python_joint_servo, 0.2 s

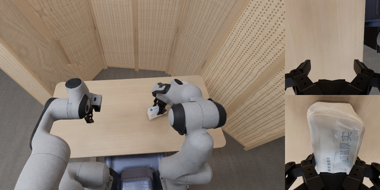R joints -9 15 11 -135 31 137 1, 464 -167 71, -16 40 -90, -94 -35 1, 63. L joints -1 -41 0 -153 1 112 46, 331 250 306, 0 1 -100, -100 3 0, 85. Camera -83 -39 1175, 53 -2 -85, -4 -100 0
right.servo_j([-0.153, 0.263, 0.185, -2.355, 0.547, 2.383, 0.012])
right.gripper.move(0.063)
left.servo_j([-0.013, -0.717, 0.002, -2.665, 0.010, 1.950, 0.801])
left.gripper.move(0.085)

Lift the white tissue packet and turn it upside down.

right.servo_j([-0.136, 0.227, 0.175, -2.363, 0.501, 2.374, 0.087])
right.gripper.move(0.022)
